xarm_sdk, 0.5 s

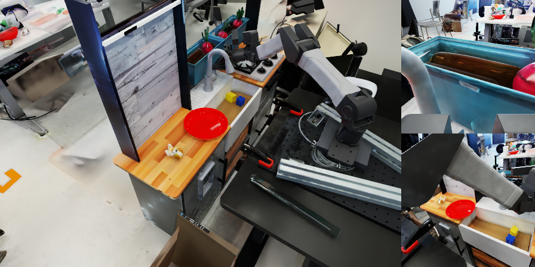R 602 -236 196, 85 49 -20, 49 -87 -4, 10. Camera 90 680 880, 37 -57 -74, -84 -54 0
arm.set_servo_cartesian([602.0, -235.8, 195.9, -167.6, -78.2, 17.0])
arm.set_gripper_position(119)

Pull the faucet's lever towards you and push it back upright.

arm.set_gripper_position(374)
